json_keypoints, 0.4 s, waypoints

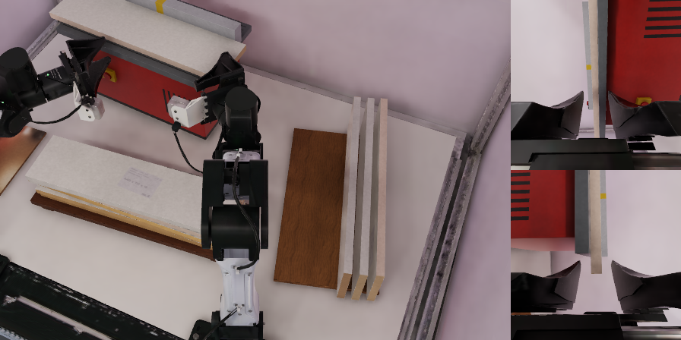R 470 -113 239, 72 69 0, 0 0 100, 58. L 439 147 238, 74 -67 0, 0 1 -100, 46. Camera -309 -439 1073, 55 18 -82, 31 -95 0
{"right": {"points": [383.7, -196.5, 239.3, 469.9, -113.2, 199.9, 470.3, -113.3, 278.0]}, "left": {"points": [350.2, 227.7, 237.9, 438.9, 147.1, 204.3, 438.7, 146.6, 270.7]}}

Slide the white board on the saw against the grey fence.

{"right": {"points": [382.8, -196.4, 239.2, 469.1, -113.1, 227.2, 469.2, -113.1, 250.3]}, "left": {"points": [350.2, 227.7, 237.9, 438.9, 147.1, 204.1, 438.7, 146.6, 271.0]}}
